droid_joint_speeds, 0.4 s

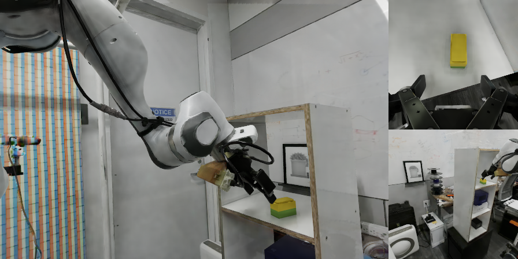R joints -11 2 -2 -138 -21 177 22, 616 -106 59, 55 -14 -82, -25 -97 0, 88. Camera 141 -457 240, 59 81 4, 81 -58 -6

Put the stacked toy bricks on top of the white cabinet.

[0.00, 0.03, 0.00, 0.03, 0.02, 0.00, -0.02, 0.00]
